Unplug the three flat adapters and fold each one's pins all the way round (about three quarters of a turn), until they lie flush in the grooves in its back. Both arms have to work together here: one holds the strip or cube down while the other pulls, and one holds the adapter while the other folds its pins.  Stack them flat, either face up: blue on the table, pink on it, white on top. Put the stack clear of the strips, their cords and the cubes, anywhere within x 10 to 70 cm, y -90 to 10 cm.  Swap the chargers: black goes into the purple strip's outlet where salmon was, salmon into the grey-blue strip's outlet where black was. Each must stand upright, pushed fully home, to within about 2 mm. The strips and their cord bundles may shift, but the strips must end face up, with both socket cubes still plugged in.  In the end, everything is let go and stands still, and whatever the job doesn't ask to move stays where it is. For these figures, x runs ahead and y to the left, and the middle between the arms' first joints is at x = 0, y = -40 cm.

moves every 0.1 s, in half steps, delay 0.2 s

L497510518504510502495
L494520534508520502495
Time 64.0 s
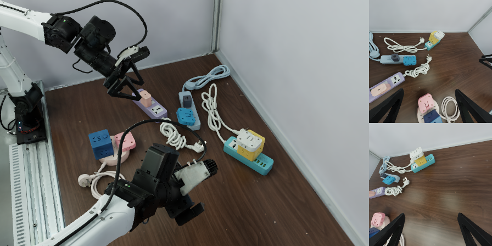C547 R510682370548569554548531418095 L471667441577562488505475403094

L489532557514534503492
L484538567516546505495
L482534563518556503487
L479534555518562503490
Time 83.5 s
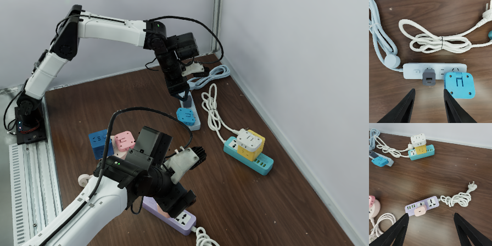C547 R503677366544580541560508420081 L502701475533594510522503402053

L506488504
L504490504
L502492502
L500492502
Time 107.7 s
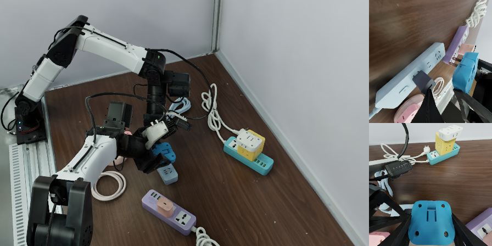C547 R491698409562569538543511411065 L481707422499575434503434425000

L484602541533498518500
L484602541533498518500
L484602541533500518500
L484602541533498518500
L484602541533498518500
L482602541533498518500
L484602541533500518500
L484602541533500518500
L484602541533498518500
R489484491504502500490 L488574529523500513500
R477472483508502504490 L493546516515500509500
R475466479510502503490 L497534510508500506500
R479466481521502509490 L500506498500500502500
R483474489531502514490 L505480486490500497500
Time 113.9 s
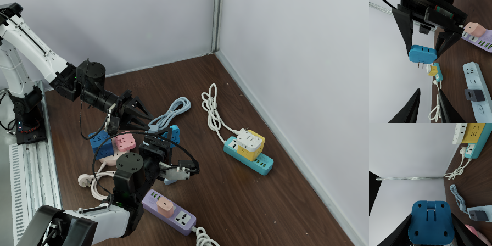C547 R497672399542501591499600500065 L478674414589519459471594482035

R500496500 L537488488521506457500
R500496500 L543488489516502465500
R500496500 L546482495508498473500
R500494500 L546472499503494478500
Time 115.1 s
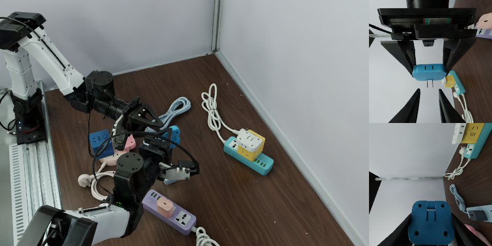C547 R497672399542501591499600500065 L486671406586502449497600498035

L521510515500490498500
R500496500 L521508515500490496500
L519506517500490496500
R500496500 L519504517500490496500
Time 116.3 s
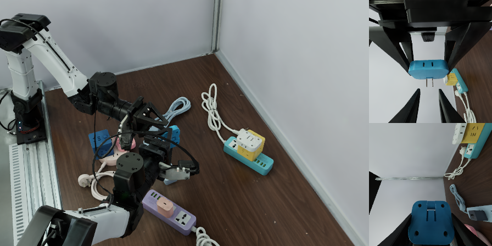C547 R497672399542501591499600500065 L489672408588500453499600499035

hold
L512500495
L523498491
L535496488
L541506487
L530522492502500506500
L516528497502500508500
L506528498502502508500
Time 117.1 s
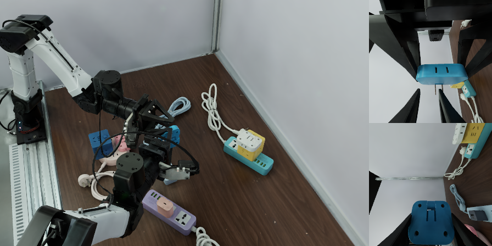C547 R497672399542501591499600500065 L494668406588497453502600497035

L504528498502502508500
L504528498502502508464
L504528498502502508464
L502524498502502508480
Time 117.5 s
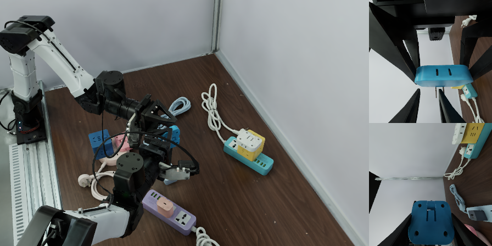C547 R497672399542501591499600499065 L495668406588497453502600497028

L500512500
L500510500
L500510500
L500510500
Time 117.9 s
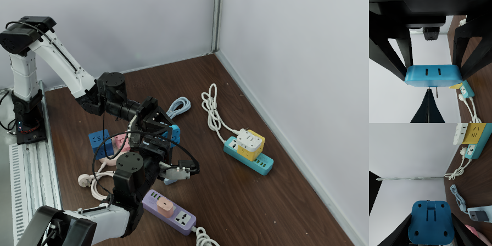C547 R497671399542500591499600500065 L495670406588499453500600498001

L500510500
R483504491500486500490 L484510493502514502500
R467502484500470500490 L469510486502530502500
R448504475500456500490 L453510479502544502500
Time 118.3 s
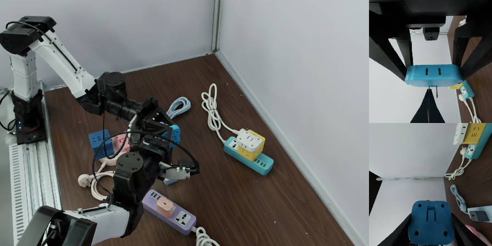C547 R497671399542500591499600500065 L495670406588499452500600498001

R432504468500446500490 L436510472502552502500
R422504467500440500490 L424510471502554502500
R416500467502438498490 L418506469504556502500
R412500465502438498490 L416506467504556502500
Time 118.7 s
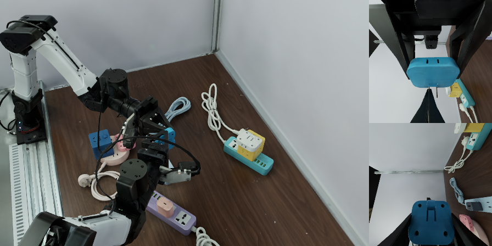C547 R493672396527501596498600499065 L492670404578499437499600496001

R409502461502438498490 L412506465504558502500
R405504462502436498490 L407508462504558502500
R401504460502434498490 L404510462504560502500
R399504460502434500490 L401510460504560502500
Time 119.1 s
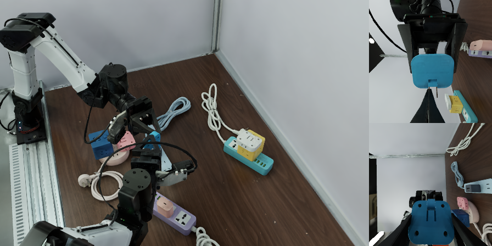C547 R484671393503500600497600500065 L484670401560498420498600496001

R399504456500434500490 L397510458504562502500
R399504456500436500490 L393510456502562502500
R397506454500434500490 L391510455502562502500
R399506454500434500490 L393512454502562504500
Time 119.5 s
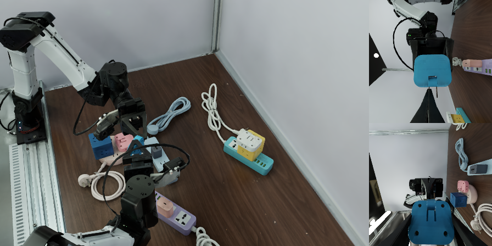C547 R474670390477499597497600500065 L474669397538498408498600497001

R401508454500434500490 L395514456504562504500
R403508454500436500490 L397514454504560504500
R407508456500436500490 L401514456504560506500
R409508457498436502490 L405516458504562506500
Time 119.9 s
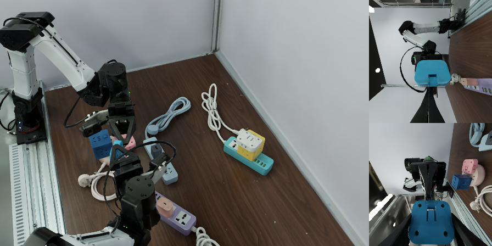C547 R462670386452499588497600500065 L463668392513497401499600497001

R413510461498436502490 L409516459504562508500
R420510465498436502490 L414518463504560508500
R422510469496436502490 L414518467505558510500
R442508475496452502490 L436516476503542510500
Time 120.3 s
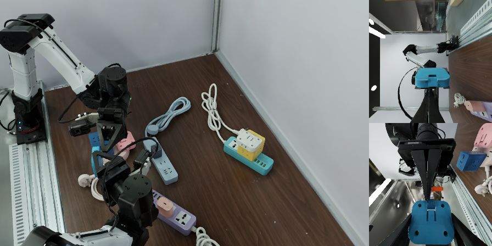C547 R450669381431498572498600500065 L452668386485498401500600498001

R461506482496468502490 L457516485503528510500
R477508489496480502490 L476516493505514510500
R486506495496488502490 L484516497505508510500
R488506497496488502490 L484514499505506510532
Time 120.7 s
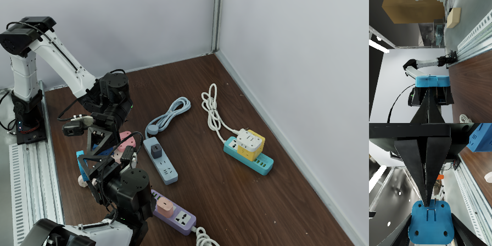C547 R443670378418498558497600500065 L445668383467498406500600497001

R488506497496488502490 L484514499505506510532
R490506497496490502490 L486512499503504510525
R492494500 L490516497503502510500
R498492502506500498490 L494512498502500506500
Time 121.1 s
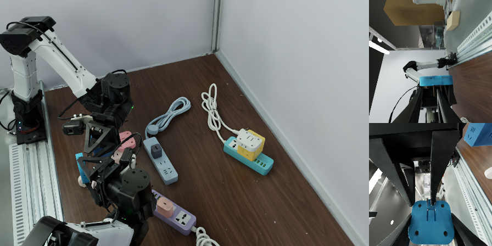C547 R442671378416498554495600496065 L444668383464498407499600498030

R500492504506502498490 L498512498
R504492504508504498490 L500512498502498506500
R508492507506508498490 L504510508502488504509
R515492509506514498490 L509510515502480504509
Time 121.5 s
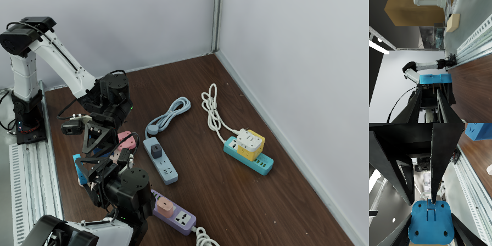C547 R441672377415498552495600495065 L444668383463497407498600498031

R519490511508518496490 L511510523502472506506
R525488511510522495490 L516510527502470508500
R529488512510526495490 L516510531502468508500
R531486510510528493490 L514508531502468508500
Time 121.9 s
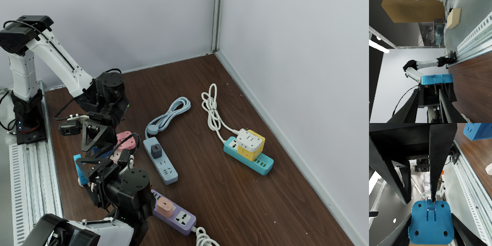C547 R441672378415498553494600493065 L443668384470498405500600497038

R533486510510528493490 L512506529502466508500
R533498508500528498490 L514480527498464496500
R537516510490528505490 L522452527495464484500
R537528510486530507490 L524446525493464480500
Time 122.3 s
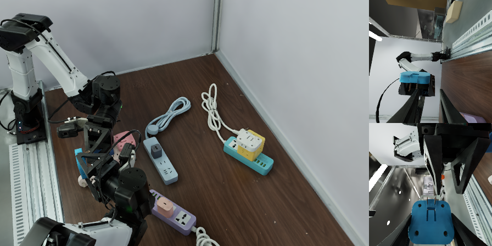C547 R442667379419497558498600503065 L443676388483500402488599502038

R537530508485530509490 L527446522493464478500
R536530506485530509490 L527452520493462480500
R536534504483530509490 L529450520493462478500
R536536502483528509490 L533446518493464476500
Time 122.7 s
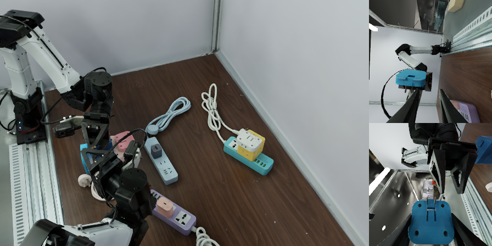C547 R446666381424496565499600506065 L443676391497502400487599502038

R530540498481524509490 L531444514493470476500
R530542498481524509490 L531444514493472476500
R530544498481526509490 L529444514493472476500
R528544496481524509490 L525444511493476478500
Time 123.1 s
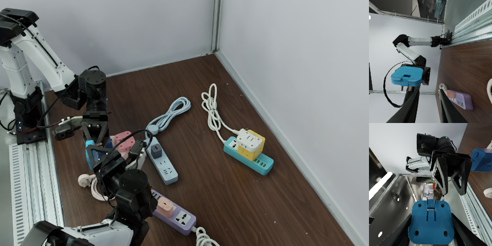C547 R449665383429495570500600508065 L445677393511504401487599502038

R526544494479520509490 L519442509481480521489
R522544493479516509490 L514442505470486566489
R517546491479514509490 L510444503460488605492
R515546491479512511490 L508442502453490623500
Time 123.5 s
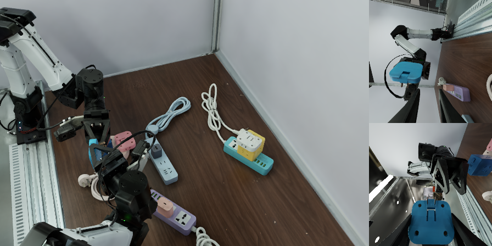C547 R451664383433494574500600508065 L448677394521504402480598500032

R515548491477512511490 L506442502461492591500
R513544491479510509490 L504440502471494552500
R510534495482506507490 L504440502481496515500
R504520498488502505490 L504440502486498497500
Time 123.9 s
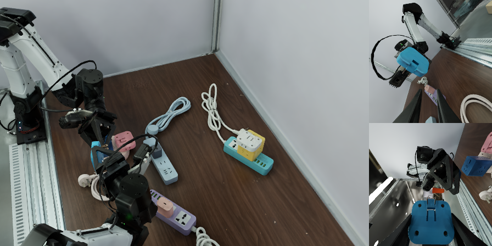C547 R452667383435495576499600506065 L449677395525504403431571485028

R500514500492500504490 L504440502489498487500
R498508500 L504440502489498483500
R498504498 L502444500491498481500
R498502500 L504456500493498482500
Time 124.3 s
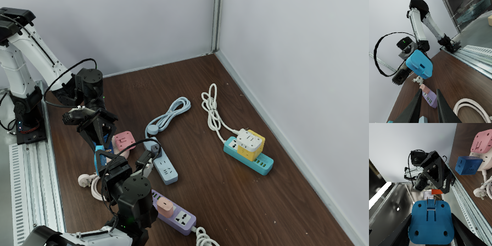C547 R453670382437498578497600500065 L450676395525503403424563482028

L506472500495498488500
L506486500498500492500
L506492498
L504496498
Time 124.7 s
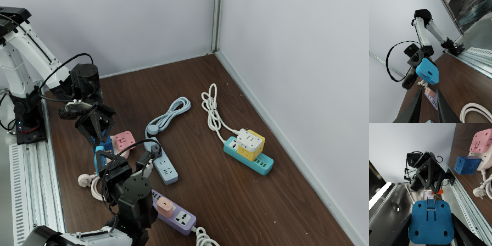C547 R453670382438498578497600499065 L449671395526498403429567479028

L504502498
L502506500
L502508500
L502508500
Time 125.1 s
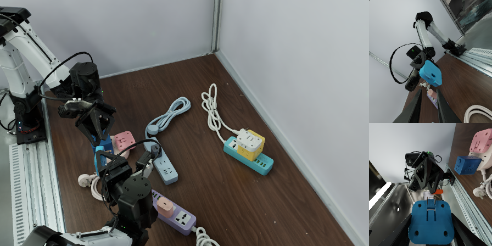C547 R453670382438498578497600499065 L450669395526496403430569479028

L502508498
L500508498
L500508498
L500504500
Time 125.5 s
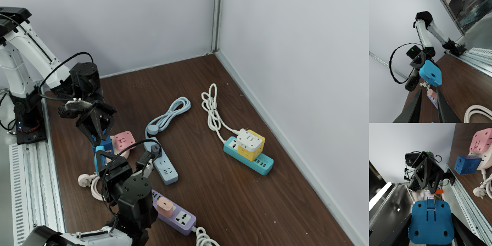C547 R453670382438498578496600499065 L450669395526496403430568479028

hold
hold
hold
L498502500489500545500
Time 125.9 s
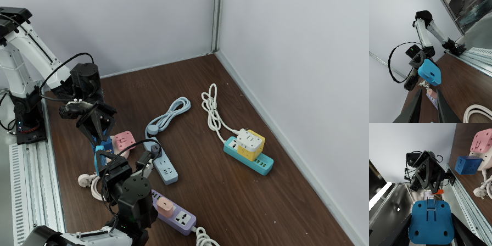C547 R453670382438498578496600500065 L450670395526497403430568479028

R500502500 L498502500477500588500
L498502500468500626500
L498502502461500649500
L498500502469500616500
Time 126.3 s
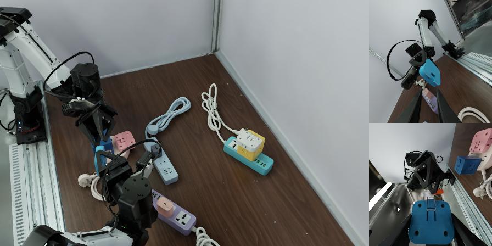C547 R454670382438498578496600499065 L451670395527497404419553476028

L498498502481500577500
L498498500488500541500
L498498500493500522500
L498496500497500512500
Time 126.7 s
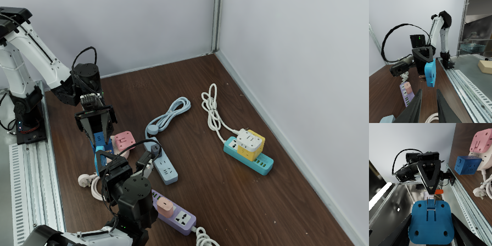C547 R454670382438498578496600499065 L451672395529498404404504471028

L498496500496500506500
L498496500
L498494500
L498494502
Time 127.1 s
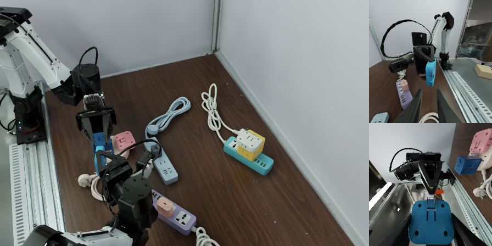C547 R454670382438498578496600499065 L451672395529499404404496471028

L498496502
L498496500
L498496500
hold
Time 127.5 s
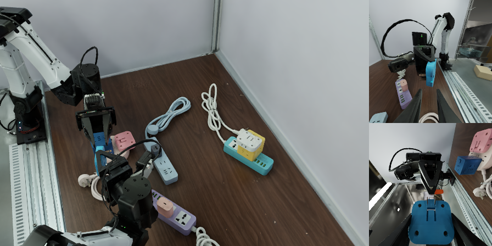C547 R454670382438498578496600499065 L451672395529498404404494471028

hold
hold
hold
hold
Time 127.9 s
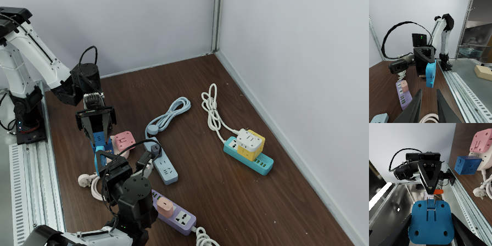C547 R454670382438498578496600499065 L451671395529498404404495471028

L499502488
L502500474
L510500465
L520500463
L532502464
L534504466
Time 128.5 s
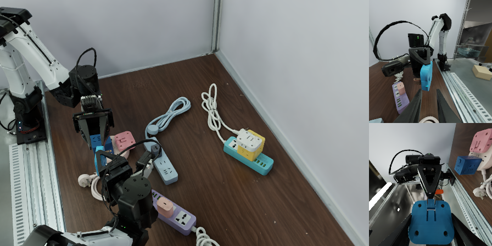C547 R454670382438498578496600499065 L450671392526497404404496474028

L530504468
L524502468
L520500469502506500500
L514500467502516500500
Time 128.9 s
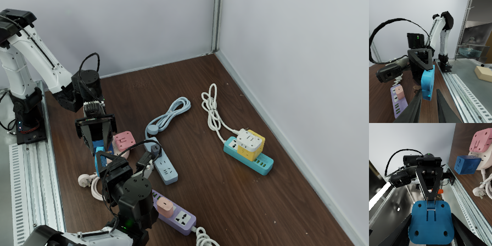C547 R454671382437498578496600499065 L453671387527498404404496473028

L510500471502518500500
L500506474502524500500
L492508474502528502500
L493510476502528502500
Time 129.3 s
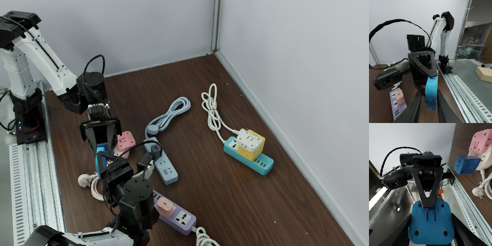C547 R454671382437498578496600499065 L456670384524497403403497476028

L493510478502524502500
L493510478504522504500
L493510484504516504495
L495512486504512504495
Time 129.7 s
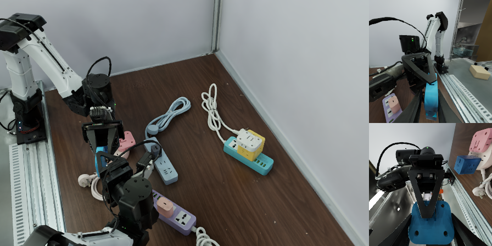C547 R454671382437498578496600499065 L456670381514496401401497486028

L495514490504508504500
L496514492502508504500
R504498502 L496514492502508504500
R504498502 L496514492502508504500
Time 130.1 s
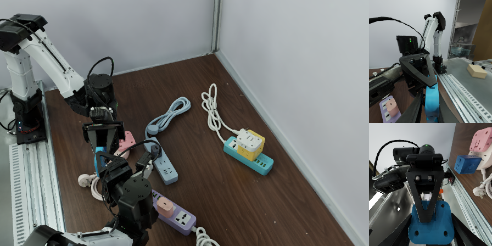C547 R453671382437498578496600499065 L456670380511497401401498489024

R504498502 L496514492502506504500
L496510494
L498506496
L498504498
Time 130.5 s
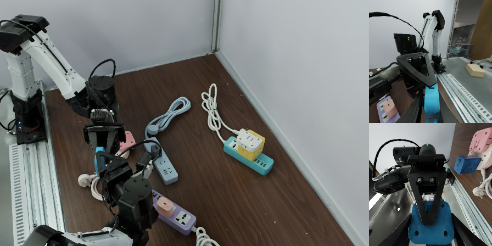C547 R453671382437498578496600499065 L455671379509497400400497491024

L498504498
hold
hold
hold
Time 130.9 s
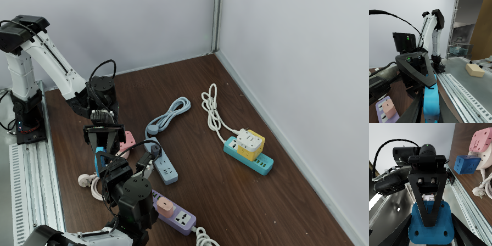C547 R454671382437498578496600499065 L455671379509497400400496491024

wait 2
L500500500500500500476
L500500502500500500476
L502500502500498500484
L504500502500498500485
